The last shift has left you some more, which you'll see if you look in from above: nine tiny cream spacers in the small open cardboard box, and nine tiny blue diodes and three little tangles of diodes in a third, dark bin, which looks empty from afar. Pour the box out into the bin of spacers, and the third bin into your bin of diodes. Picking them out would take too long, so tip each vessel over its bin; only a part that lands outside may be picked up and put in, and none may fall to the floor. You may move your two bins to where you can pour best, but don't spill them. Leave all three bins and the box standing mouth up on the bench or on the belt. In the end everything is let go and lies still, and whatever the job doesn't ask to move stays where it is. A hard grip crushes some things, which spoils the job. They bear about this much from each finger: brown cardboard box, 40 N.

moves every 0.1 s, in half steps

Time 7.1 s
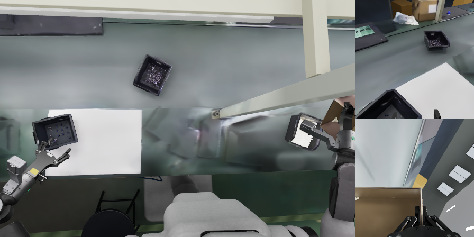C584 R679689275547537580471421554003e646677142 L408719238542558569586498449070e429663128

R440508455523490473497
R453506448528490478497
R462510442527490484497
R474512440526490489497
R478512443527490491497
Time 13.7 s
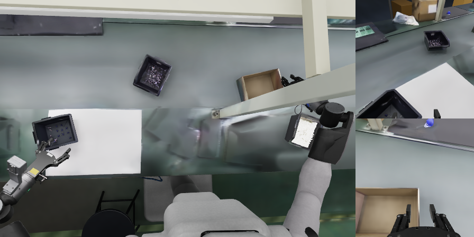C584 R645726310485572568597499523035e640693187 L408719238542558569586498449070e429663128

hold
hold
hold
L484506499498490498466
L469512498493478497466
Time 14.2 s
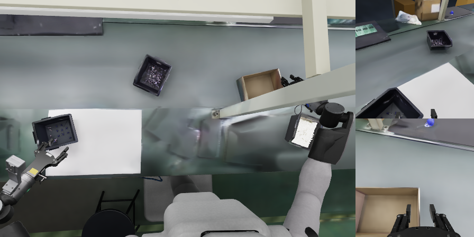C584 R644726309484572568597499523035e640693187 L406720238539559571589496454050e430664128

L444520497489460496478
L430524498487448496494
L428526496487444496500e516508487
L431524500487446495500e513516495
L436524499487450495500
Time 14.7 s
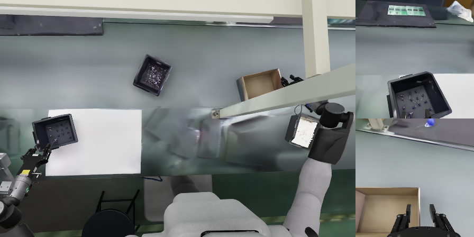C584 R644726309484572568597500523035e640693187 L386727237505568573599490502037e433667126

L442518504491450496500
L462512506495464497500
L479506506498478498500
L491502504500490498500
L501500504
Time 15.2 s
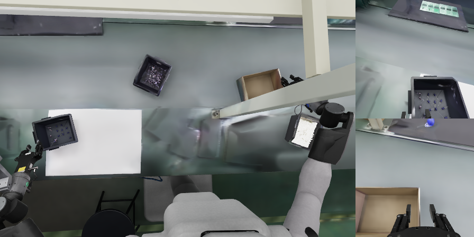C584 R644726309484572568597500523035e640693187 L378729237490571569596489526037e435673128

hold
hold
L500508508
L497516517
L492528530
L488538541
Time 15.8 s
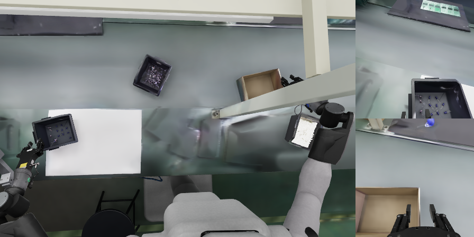C584 R644726309484572568597500523035e640693187 L378733240490571569596488526037e434674130

L490542543
L494538542
L496528531
L496516521
L498508511
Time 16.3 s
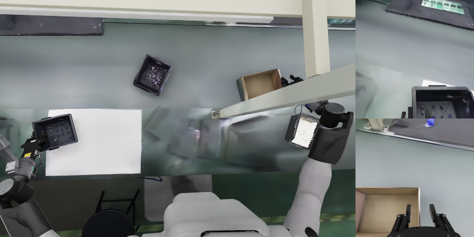C584 R644726309484572568597500523035e640693187 L376741248490571569596488526037e430678138

L499502504
hold
hold
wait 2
L498498502498500502464
L500498502498500502464
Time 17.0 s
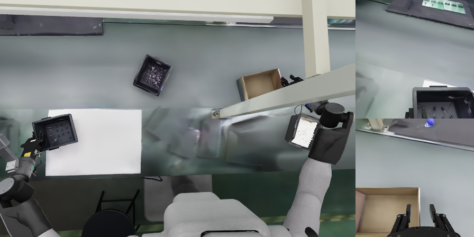C584 R644726309484572568597500523035e640693187 L376741249489571569596489526023e430678138

L502498502500500500478
hold
hold
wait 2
L500484512
L499466525
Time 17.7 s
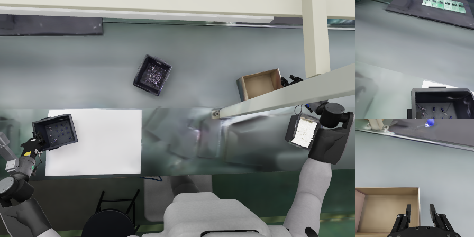C584 R644726309484572568597500523035e640693187 L376741249489572568596489527002e430678139

L516446568500512502499
L531438602499522504499
L546444617498530509499
L552456618494532511499
L559466612492532512499
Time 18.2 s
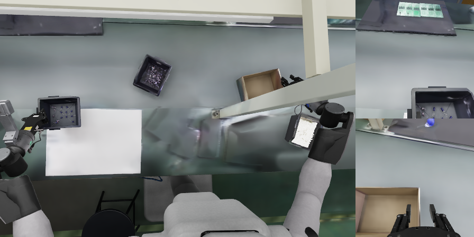C584 R644726309484572568597500523035e640693187 L386729274500575566600495506002e419670156

L559466609495530513499
L556472595494524511499
L550472584496520511499
L550472578498518511499
L553472579500518508499
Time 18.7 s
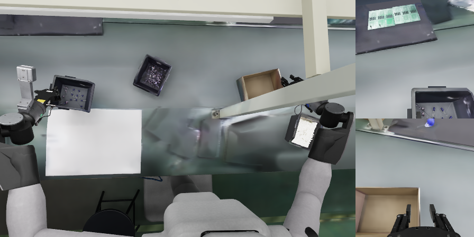C584 R644726309484572568597500523035e640693187 L400724296505579561599505486002e415664176

L569470588500522508499
L581468596500524510499
L596462599502524510499
L601464596500524510499
L608464588500526510499
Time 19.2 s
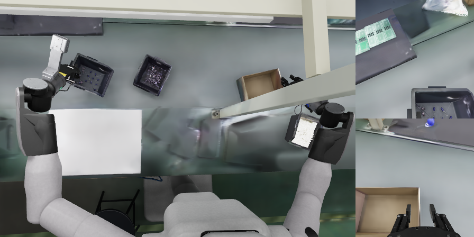C584 R644726309484572568597500523035e640693187 L422719317509582557593514465002e422669198

L608464582500526510499
L612464571500526510499
L617464564500524512499
L618466550502524512499
L618466537502524510499
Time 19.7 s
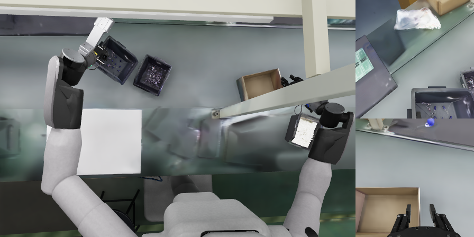C584 R644726309484572568597500523035e640693187 L450711332513583554581523446002e431667216

L586474521502516508499
L562478514501512506499
L526490505501506504499
L509496504
L498500500
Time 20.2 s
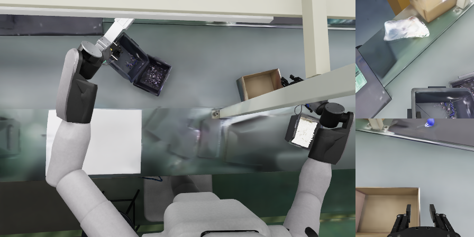C584 R644726309484572568597500523035e640693187 L461708335514583554576526440002e435665221

hold
hold
hold
hold
L507496507501506506499
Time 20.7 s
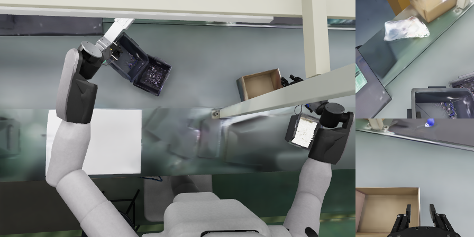C584 R644726309484572568597500523035e640693187 L461708335514583554576526440002e435665221

L517492513500510512499
L535484520502520522499
L546476525506528529499
L551476520509528533499
L552478514511528533499
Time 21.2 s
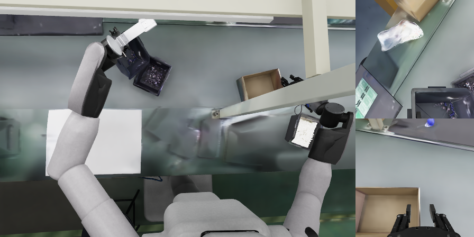C584 R644726309484572568597500523035e640693187 L469704339504583556553545429002e439660226

L556482505510530531499
L555484501512530530499
L558488496514528530499
L560490494516528529499
L563488489518530527499
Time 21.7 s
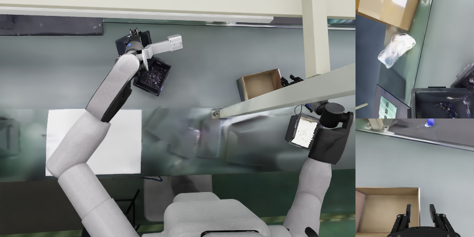C584 R644726309484572568597500523035e640693187 L483701339498575566519565427002e440658228

L561486488518530527499
L554486485518528527499
L553486481520528527499
L553488477520530527499
L552492475520530527499
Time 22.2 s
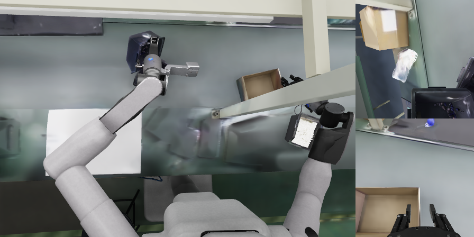C584 R644726309484572568597500523035e640693187 L497698335500562579483578439002e438658226

L548496474520528527499
L547500470520528527499
L547502468520528527499
L544504465520528527499
L539508461523528524499
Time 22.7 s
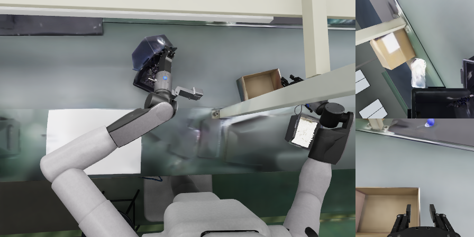C584 R644726309484572568597500523035e640693187 L509697327508545589451579464002e435658224

L536512458523526524499
L531524453523526524499
L529524451525526522499
L520530449524524520499
L518532447526524519499
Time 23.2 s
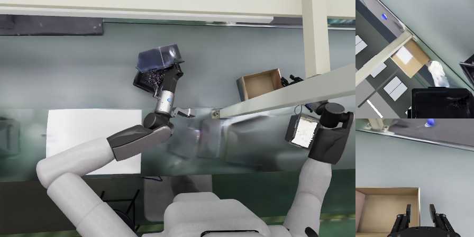C584 R644726309484572568597500523035e640693187 L517700316524524594431572499002e432660220

L510534451526522517499
L507536452525520513499
L499528465518514509499
L495526476511508506499
L496510491507504503499
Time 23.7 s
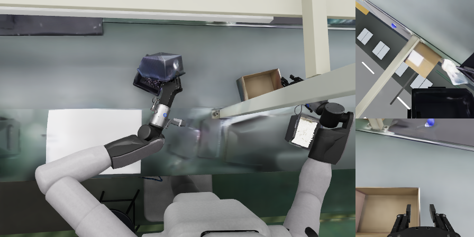C584 R644726309484572568597500523035e640693187 L519705307535509593426564521002e429663216

L497510496
L496502501
hold
hold
hold
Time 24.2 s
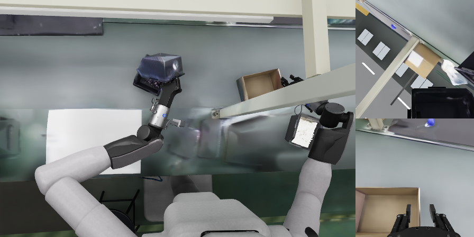C584 R644726309484572568597500523035e640693187 L519706307536510593426564522002e429663215

hold
L479492506491492498499
L456482513483486495499
L424460517476476491499
L400452520469466486499
L391452514470462482499
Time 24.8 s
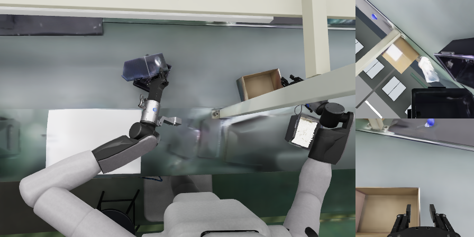C584 R644726309484572568597500523035e640693187 L503703309520528594429570494002e423658210

L389458506471462479499
L387472496472462475499
L388476492474462475499
L386488482476462472499
L387494478478460470499
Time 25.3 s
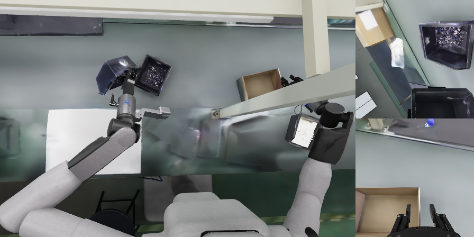C584 R644726309484572568597500523035e640693187 L471699306496554584461576449002e415651196

L384502472480460469499
L386506472481460469499
L383514467481458467499
L387516464483460467499
L386520460485460466499
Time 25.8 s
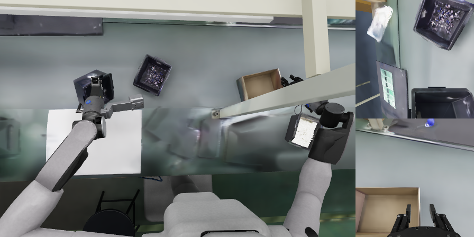C584 R644726309484572568597500523035e640693187 L446702299488570570503571429002e411646183

L387524458487460466499
L390528453489460464499
L390532451491460463499
L392534450491462463499
L396538448490462461499
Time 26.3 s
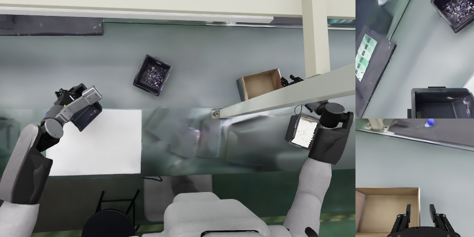C584 R644726309484572568597500523035e640693187 L418711285495581558556550434002e410638169

L399540447494464460499
L403544446494464460499
L407546443496464458499
L413548444498466458499
L415550444500468457499
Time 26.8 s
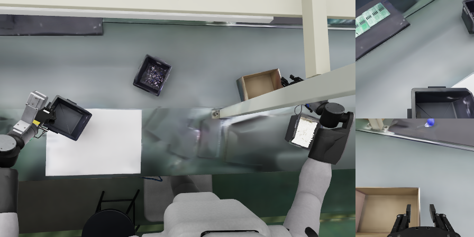C584 R644726309484572568597500523035e640693187 L397721273512581557588518456002e411634165

L422550446503470454499
L423560444505474456499
L427568439506476458499
L439572443502486477499
L453570450499494494499
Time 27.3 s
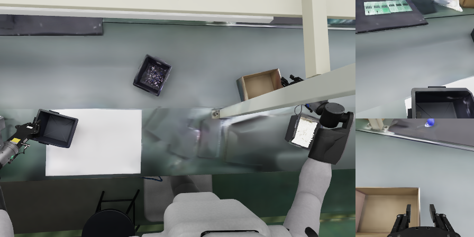C584 R644726309484572568597500523035e640693187 L380735260526571566596490473002e410639170

L480552469
L491538477
L500518492
L503508495
L504502499
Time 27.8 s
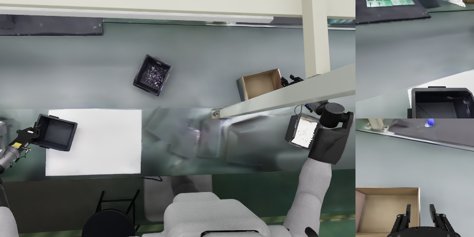C584 R644726309484572568597500523035e640693187 L378741257525571565596489474002e410643173

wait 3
L502502500498502500535
L502502500498502500535
L500498502500500500526
L500498502500500500507
L497488495
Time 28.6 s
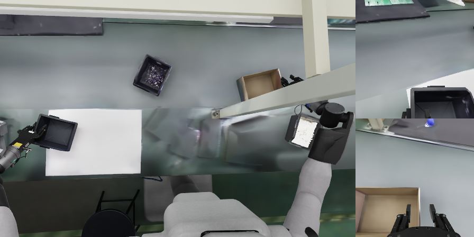C584 R644726309484572568597500523035e640693187 L378741257526572565596489474035e410642172

L493476485
L486454470494500501500
L481440457488500502500
L480436459489502504500
L483442465489502504500
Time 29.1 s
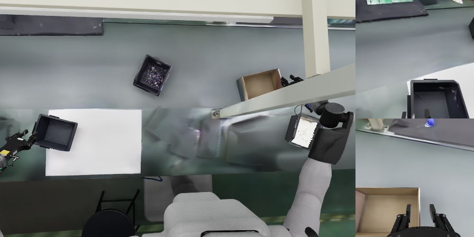C584 R644726309484572568597500523035e640693187 L375728248525577559596488474035e411633166

L489458474493500504500
L492470481
L498488488
L497498495
hold
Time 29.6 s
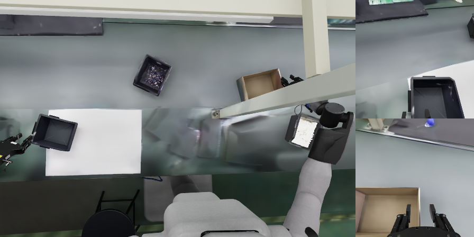C584 R644726309484572568597500523035e640693187 L373723246524578558596489474035e411629163

hold
hold
hold
hold
hold
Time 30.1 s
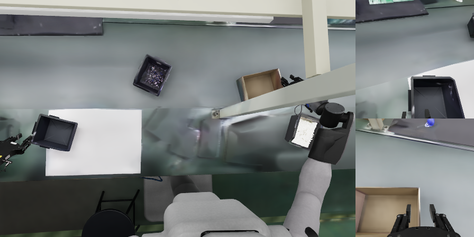C584 R644726309484572568597500523035e640693187 L373723245524578557596489474035e411629163

hold
hold
hold
hold
hold
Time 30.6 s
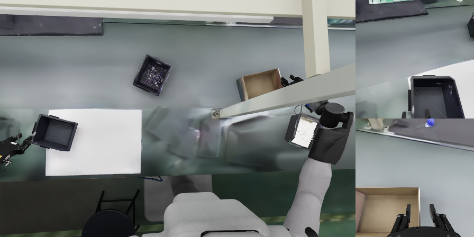C584 R644726309484572568597500523035e640693187 L373723245524578557596489474035e411629163

done
